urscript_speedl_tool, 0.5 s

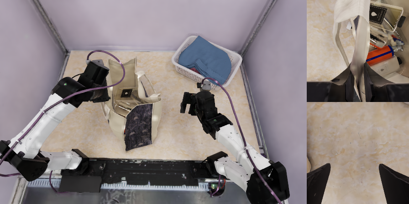R 172 824 440, -14 57 81, 98 19 3, 87. L -213 700 418, 3 79 61, 99 -9 6, 13. Camera 965, -1 88 48, 100 1 0

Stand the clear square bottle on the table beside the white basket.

speedl(in_tool([0.042, -0.029, -0.012, 0.10, -0.06, -0.15]), a=5) # right
rq_move(38) # right
speedl(in_tool([0.004, -0.086, 0.001, -0.23, 0.02, -0.10]), a=5) # left
rq_move(255) # left
